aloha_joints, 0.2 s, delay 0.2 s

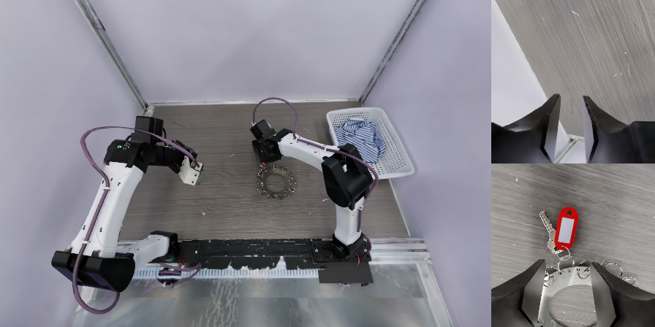R joints 37 114 84 -35 11 19, 362 -53 49, 44 10 -89, 27 -96 3, 46. L joints -8 67 73 -67 29 112, 273 212 246, 36 -54 -76, -66 43 -61, 24. Camera -112 15 856, 49 2 -87, 0 -100 -3
[-0.142, 1.170, 1.278, -1.164, 0.498, 1.955, 0.27, 0.653, 1.996, 1.459, -0.609, 0.198, 0.334, 0.52]

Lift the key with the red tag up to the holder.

[-0.138, 1.175, 1.303, -1.207, 0.542, 1.992, 0.27, 0.655, 2.003, 1.495, -0.590, 0.192, 0.326, 0.51]
